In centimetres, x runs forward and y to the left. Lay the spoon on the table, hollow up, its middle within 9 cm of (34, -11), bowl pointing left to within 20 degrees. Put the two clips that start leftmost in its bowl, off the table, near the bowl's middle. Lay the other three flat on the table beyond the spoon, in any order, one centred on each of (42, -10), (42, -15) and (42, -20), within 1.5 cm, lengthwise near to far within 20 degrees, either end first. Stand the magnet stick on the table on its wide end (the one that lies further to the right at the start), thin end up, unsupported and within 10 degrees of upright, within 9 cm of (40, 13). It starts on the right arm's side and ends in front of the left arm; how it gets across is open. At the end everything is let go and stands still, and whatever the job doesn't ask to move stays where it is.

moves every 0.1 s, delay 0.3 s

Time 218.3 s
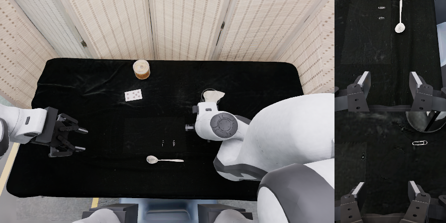C566 R530697320493595531600506504054e546551249 L425656294553585501502500400051e416554186

R527515531511495492500
R518511523507496496500
R514505520505497498500
R511501520504497499500
R508501520504498498500
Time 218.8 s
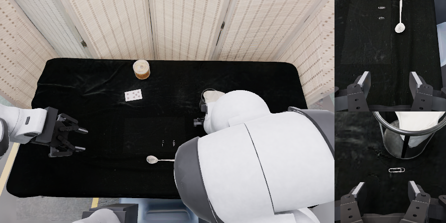C566 R541704331496588546600501505054e528562262 L425656294553585501502500400051e416554186

R507502520504498498500
R506504519503498497500
R506506518503498497500
R507505518503498497500
R507505516502498497500
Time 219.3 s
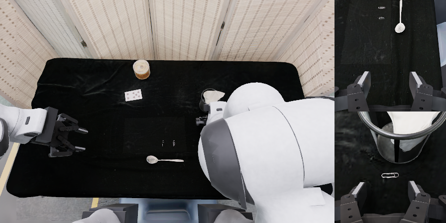C566 R543706334495588548600502506054e536563267 L425656294553585501502500400051e416554186

R507504514502498497500
R508503513502499497500
R508503512502499496500
R507503512502499496500
R506503512502498496500
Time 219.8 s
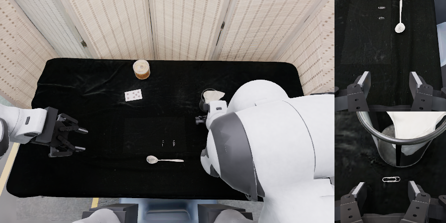C566 R543707335494587548600503507054e540564269 L425656294553585501502500400051e416554186

R505503510501498497500
R504505507
R504506503
R503505501
R501503500
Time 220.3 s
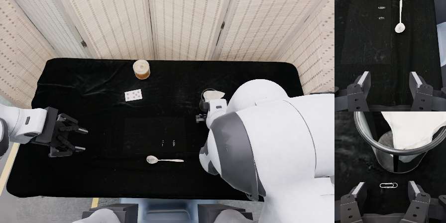C566 R544706338495587550600501508054e540564270 L425656294553585501502500400051e416554186

hold
hold
R499498500
R499498499
R499498499
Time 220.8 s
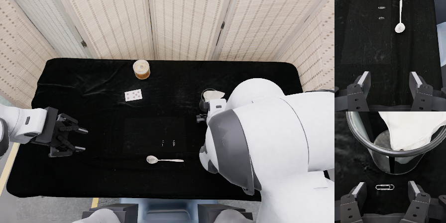C566 R545708339496587549600499508054e540565271 L425656294553585501502500400051e416554186

R499498499
R499498499
R499498499
R499498499
R499498499
R499498499
R499498499
R499498499
R499498499
R499500501500501500491
R499502503500502500491
R498504505500502500491
R497506507
R497508509
R498509510
R499511510
R499514511
